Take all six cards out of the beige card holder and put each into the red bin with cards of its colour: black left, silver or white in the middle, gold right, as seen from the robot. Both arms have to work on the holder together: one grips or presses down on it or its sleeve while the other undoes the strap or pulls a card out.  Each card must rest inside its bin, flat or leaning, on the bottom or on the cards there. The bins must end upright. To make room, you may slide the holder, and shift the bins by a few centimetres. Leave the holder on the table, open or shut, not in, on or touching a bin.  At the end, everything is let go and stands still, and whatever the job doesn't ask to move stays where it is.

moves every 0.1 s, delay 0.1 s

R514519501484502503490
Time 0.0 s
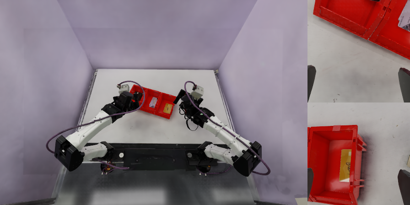C559 R548689370507546588592532476088 L462698366505565575598483508088

R528538501469504505490
R540552502455506508484
R538557497450504511490
R531557492448502514484
R528557488447500514490
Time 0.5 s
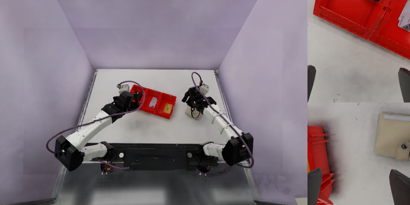C559 R563705373513578561585522453069 L462698366505565575598483508088

R528554488447500514483
R529552488447500514489
R518532486463498511493
R506513485478497508500
R496494483491495505500
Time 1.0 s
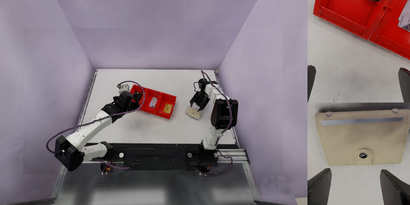C559 R577728374503600504579500439050 L462698366505565575598483508088

R493486490497496503500
R495487496500497502500
R495487499501497501500
R496488500502498501500
R497491500
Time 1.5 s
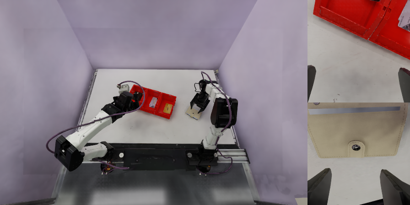C559 R576727371500600499581500441050 L462698366505565575598483508088

R498496500
hold
R500502500
R500502501
R500502501
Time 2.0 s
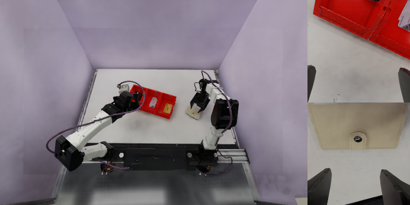C559 R576725370499600500581501442050 L462698366505565575598483508088

R500502500
R501502500
R500502500
R500502500
R500502500
R501502500
R501502500
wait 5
R501510500499499500495
R501518500499498500495
R502526500499497500490
R502529498499497500494
R502524498
R502520500
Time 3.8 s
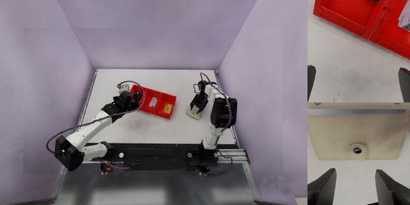C559 R576730370499600498582500443040 L462698366505565575598483508088

R502517501
R502514500
R502514499
R502514498
R502513498
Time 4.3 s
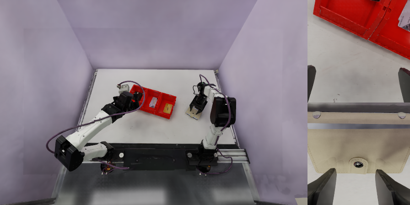C559 R576734371499600500583501444040 L462698366505565575598483508088

R502514496
R502514497
R502513497
R502511497499499500490
R502508497499499500490
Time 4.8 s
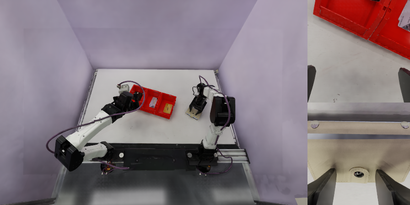C559 R576737371499600500583501444039 L462699366505565575598483508088

R502507497499499500493
R501508498
R500507498
R500507498
R500507498499500501493
R500507498499500501493
R500507498499500500494
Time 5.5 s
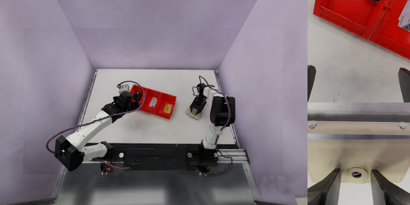C559 R576737370500600499583500445028 L462699366505565575598483508088

R500507499
R500507498
R499507499
R499507499500500501495
R499507499500500501495
R499507499500500500495
R500507499
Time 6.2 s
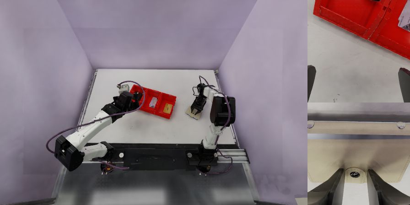C559 R577737370500600499584500445022 L462699366505565575598483508088

R500507499
R499507499
R499507499500500501495
R499507499500500501495
R499507499500500501495
R499507499500500500506
R500507499
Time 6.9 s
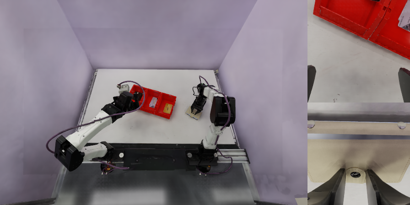C559 R576737370499600499584500445020 L462699366505565575598483508088

R500507499500501500490
R500507498
R500507498
R500507498
R500507499
R500507499
R500507498
R500507498
R500507498
R500507498
R500507498
R500507499
R500507498
R500502499
R500497499
R500492500 L526502505498503494487
R500486500 L553504510495507488487
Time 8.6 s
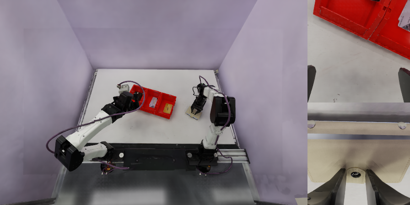C559 R576737370499600499584500445019 L462699366505566575598483508086

R508485501500496500490 L577504515494510483478
R515483502500491500490 L592495520495511477486
R526484503501485500490 L596486522497510473478
R534487503500480500490 L597483523497510471486
R534492501499479500490 L598484522497510471478
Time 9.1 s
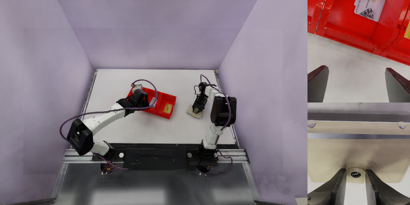C559 R580736372499600501588501452019 L486706369522573565596470501056

R531495500499479500490 L598485521496511471486
R527496499499480500490 L599484520496511471478
R526496500500481500490 L600482520496512471486
R518494502500486500490 L600481519496512471477
R511493503500491500490 L599481517496512471486
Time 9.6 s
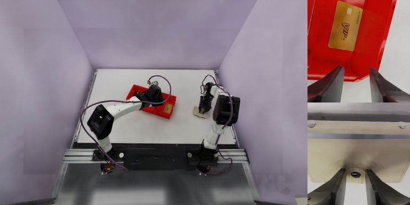C559 R591737371499600499596501471019 L518710377547570554584447495025

R505492503501495500490 L596484514495513471477
R503491503501497500490 L593487511495513472486
R502491502 L587492507497510478493
R502491502 L582495503499507483500
R502491502 L577500498501504488500
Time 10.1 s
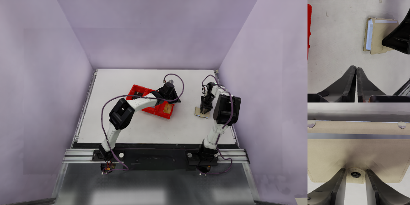C559 R593737371499600499597501477019 L550715383568560542568427492000

R501493501 L573504496502503491500
R500495500 L567510497502501493500
R500497498 L561516499502499495500
R500498499 L544520500501498497500
R500498500 L531521501501497498500
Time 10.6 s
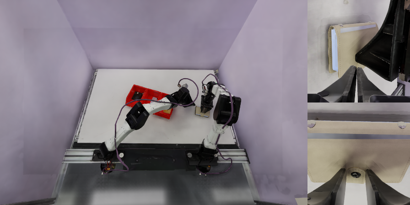C559 R593735372499600500597501478019 L576723381575554538562422488000

R500498501 L519520500
R500498501 L516515503501498498500
R500498501 L513504503502498497500
R500498501 L511494503503499496500
R500498501 L508488502503499496500
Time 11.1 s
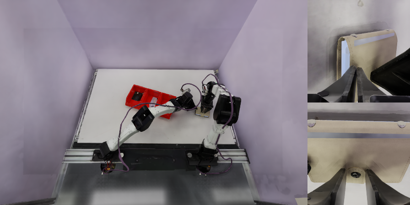C559 R593735372499600499597501478019 L582735380573556538564423491000

L508486502503499496500
L508486502503499496500
L508486502503499496500
L508486501503500496500
L507489501502500497500
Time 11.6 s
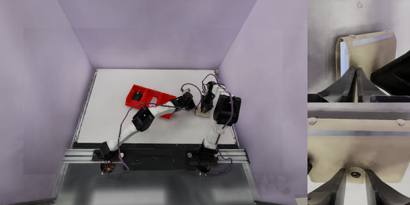C559 R594735372499600500597501478019 L582734380573555539563423491000

L504493501
L502498501
L499504501
L498506501
L498505500
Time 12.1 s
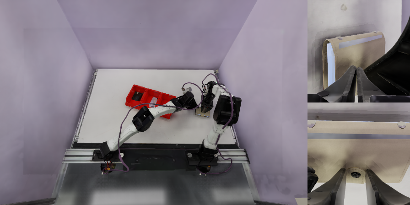C559 R594735372500600500597501478019 L584731380575553540561422489000

L499502500
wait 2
R500504500
R500506500
R500509500 L500509500
R500512499 L502517500
R500512499 L502523501
R500511499 L502527500
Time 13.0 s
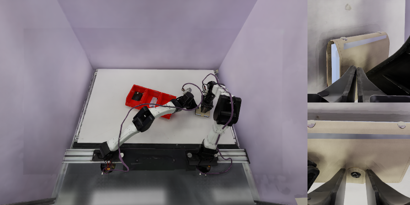C559 R594735372500600501597500478019 L584733381575553540561422489000

R499511498 L502523500
R499511498 L500525499
R499511498 L498530498
R499511498 L496535498499500503500
R499508497504500499490 L495534497499500504500
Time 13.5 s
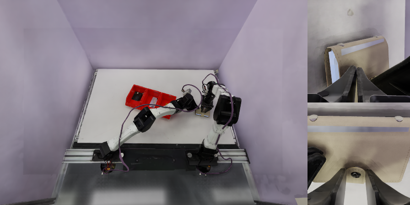C559 R594735372500600501598500478019 L586735382577549541558419488000

R498504496511500497490 L493533496498500505500
R498499495517500496490 L492532495498500506500
R499494495521500495490 L492531495498500507500
R499494496521500495490 L491531495498501507500
R499494495521500495490 L491531495497500507500
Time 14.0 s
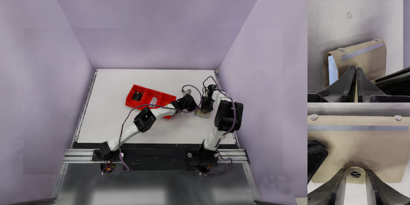C559 R594736371504598519597501478019 L587736382578547542556418488000

R498494494521500495490 L491531495497500507500
R498494494520500495490 L491531494497500508500
R497495493520500494490 L491531494497500508500
R497495493520500495490 L491530495497500508500
R496497493513500496490 L490530496497500508500
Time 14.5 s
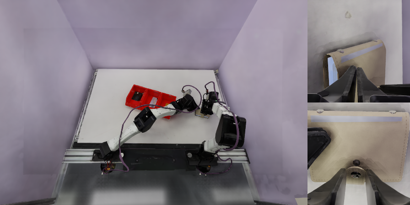C559 R594734370510588547597501478019 L587736382578546542555418487000

R497498494506500498490 L490530496497500508500
R497501496500500499518 L490530496497500508500
R497503496498500500518 L489531496497500509500
R497503497499500500516 L489530496497500509500
R497501499 L490530496497500509500
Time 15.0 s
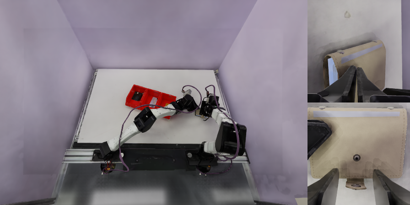C559 R593733368512584553597501478036 L587736382579546542555417487000

R498501500 L489530496497500509500
L489530496497500509500
R501498502 L489530496497500509500
R503490498506501498500 L490530496497500509500
R503483494511500497500 L490530496497500509500
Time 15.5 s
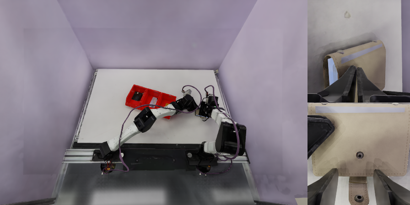C559 R592734367511584553597501478036 L587736382579545542555417487000

R507481491514500496489 L488511496497500509500
R512481494517500496489 L487492495497500509500
R517488497516500496478 L485474495497500509500
R519494497515499496485 L484455495497500508500
R516498499515498495479 L473444494498500507500
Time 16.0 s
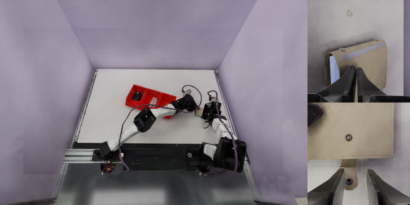C559 R595730361516576564597501475017 L586736381577549541558419489000

R514498501517496495488 L466431495
R508503504518496494495 L450424494502501498500
R505507506519496494500 L440416499505501494500
R501510508520496494500 L434413503507501490500
R501510510522496493500 L438410507509502486500
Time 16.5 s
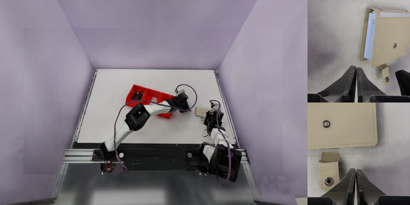C559 R598737356519566572596501474000 L565732375566565537571430497000

R503498514519496494500 L465420506510503485500
R505489517516497494500 L489434504509505486500
R504488513509497496500 L509447502509505487500
R503491508506498497500 L512459497507506489500
R503491507505498497500 L511461497506505490500
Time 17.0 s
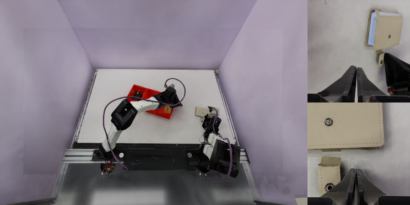C559 R598740357520555581597501475000 L550720378568561541568427496000

R503493506504498498500 L510461497506505491500
R502494505503498498500 L509463498506504491500
R501497503 L507467499505503493500
L505474500504501494500
L502486501502500497500
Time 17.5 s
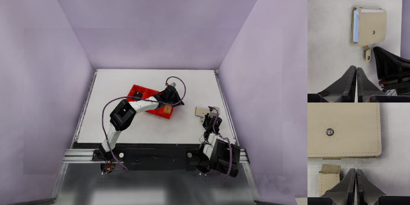C559 R598738359520551584597500477000 L553712378574554540562422491000

L501498501
L500506501
L499506501
L499506501
L499506501
L499506500
L499506501
L499506501
L499506501
L499505501
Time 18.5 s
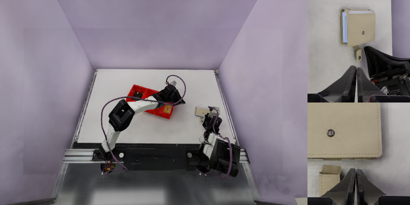C559 R598738359520551584597500478000 L553709378575552541560421489000

L500505501
L500504501
L500503501
L501503501
L501503501
L501502501
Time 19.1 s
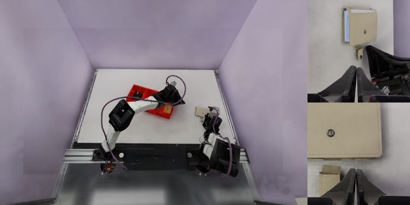C559 R598738359520551584597500478000 L553710377575552540561421489000

hold
L500498500
L500497500
L500498500
hold
R502502502
R505505504500498500500
R505504508
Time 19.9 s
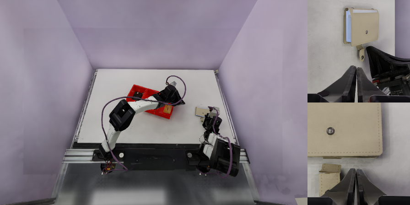C559 R598739358519553583597500477000 L553711377575553540561422490000

R505497514503498499500
R502495514502498498500
R502494513
R502492513
R501489514
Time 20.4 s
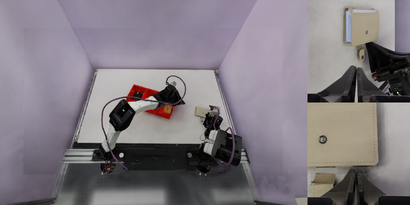C559 R600740361519552583597501477000 L553711377575553540561422490000

R502484516
R502481517
R503479516
R503476515
R503473516503499498500
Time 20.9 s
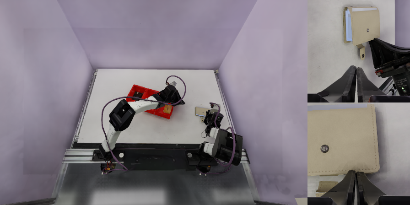C559 R601737365518553583598501478000 L553711377575553540561422490000

R502472517503499499500
R502473519501499499500
R502474520
R503477524496499500500
R504481527492499501500
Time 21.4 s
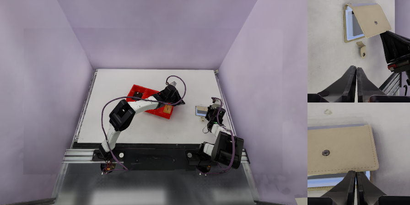C559 R602729370518552583598501479000 L553711377575553540561422490000

R506490532485500503500
R506497534480500504500
R506506534476500505500
R505511533473500505500
R504520528473500505500
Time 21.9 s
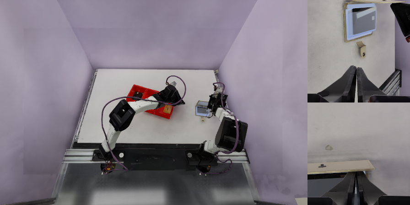C559 R606725386515567573598501479000 L553711377575553540561422490000

R503527525474500505500
R500530515480500504500 L513506499
R499528509485501503500 L527513498500499500500
R498522506490500501500 L537518497500498500500
R497516508494498500500 L544528496499497501500
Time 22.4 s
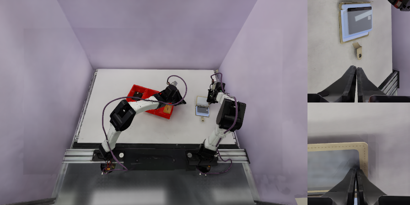C559 R608736396510584554598501479000 L557709377576551541560421489000

R497513511498496499500 L542537496498496503500
R497511511500494499500 L538536500498495503500
R497505510501495499500 L536535502499495503500
R497502511502495499500 L535535502498494504500
R498502510502496498500 L534536501498495504500
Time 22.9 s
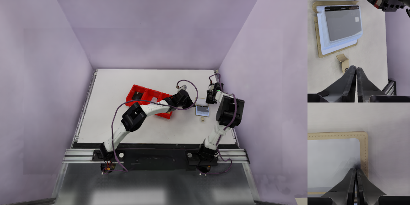C559 R608740396509586549598501480000 L574716375576549543558419489000

R495488507502496498500 L530542499497495505500
R493475503502497499500 L524548497497496506500
R488468496500497499500 L516552498497496506500
R483461490498497499500 L509552499497497506500
R479465486496498500500 L502542500497497506500
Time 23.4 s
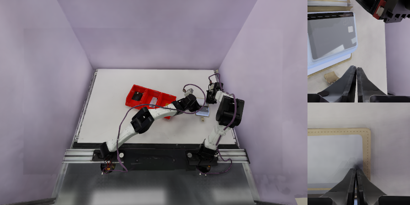C559 R607739395508588547598501482000 L587725375575549545558419490000

R479472485495498500500 L500529501498498505500
R481483483494499500500 L499517502499498503500
R484491482493500500500 L499512501500498503500
R488490485495501500500 L498514500499498503500
R491490488 L498515500499499503500
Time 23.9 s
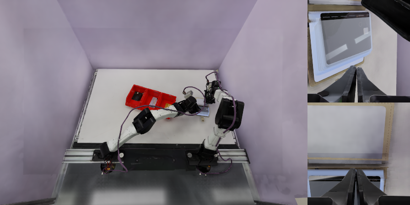C559 R600734390505591541599501485000 L587731375574551545560420492000

R492491490 L499514499499499503500
R492493491 L499513499499500503500
R491496489499500499500 L499511499
R492498490 L499506499
R493496493
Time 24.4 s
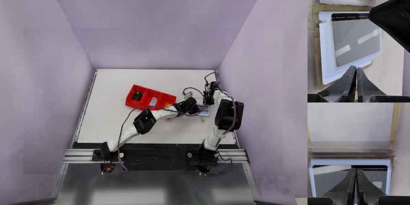C559 R598735387505592539599501485000 L587734375572553545562422493000

R495495494 L500497500
R496492497 L500497500
R497491499 L500497500
R497491499 L500498500
R497491499 L500498500
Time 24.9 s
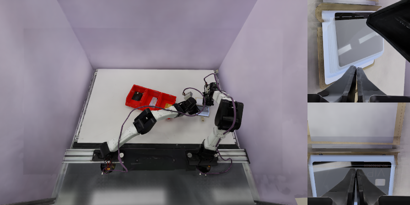C559 R598736385505593537599501485000 L587735375572553545562422493000

R497492500 L500498500
R498494501 L500498500
L500498500
R500502499 L500498500
R500503499 L500498500
